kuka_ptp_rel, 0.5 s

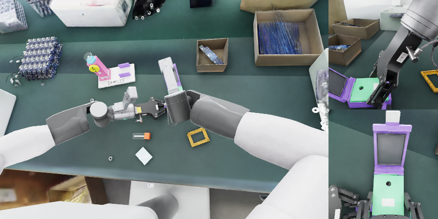R joints 60 44 -92 -103 108 26 -51, 453 -105 35, 46 14 -88, 27 -96 -1, 60. L joints -44 33 90 -76 -46 -9 -19, 419 -65 16, 26 -88 -41, -96 -28 0, 10. Camera 152 -204 737, 33 19 -92, 6 -98 -18

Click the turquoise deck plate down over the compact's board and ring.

R: PTP_REL {A1 -0.10, A2 0.12, A3 -0.15, A4 -0.15, A5 -0.03, A6 -0.51, A7 -0.05}
R: GRIP(70.4)
L: PTP_REL {A1 0.02, A2 -0.05, A3 -0.05, A4 0.03, A5 0.03, A6 0.04, A7 -0.02}
L: GRIP(0.0)
